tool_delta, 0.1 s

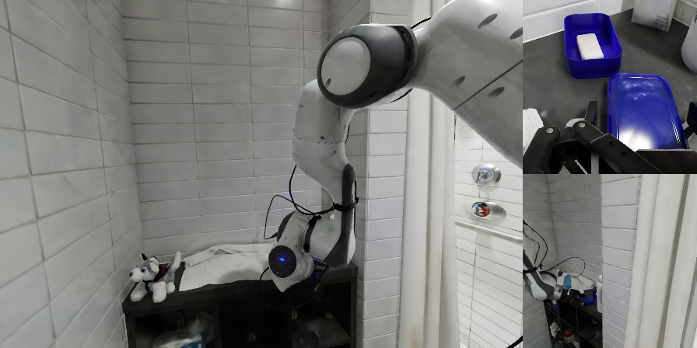R 160 412 727, 36 47 80, 91 -1 -40, 84. Camera 721, 0 10 100, 100 3 0

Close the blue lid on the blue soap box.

R499500499500500500460
